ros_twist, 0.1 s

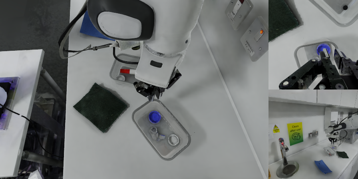R 672 -132 97, -2 -11 -99, 95 32 -5, 18. Camera 598 -340 555, 3 45 -89, 100 -7 0

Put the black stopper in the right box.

twist: {linear: {x: -0.007, y: 0.216, z: -0.015}, angular: {x: 0.04, y: 0.12, z: 0.95}}
gripper: {position: 0.019}
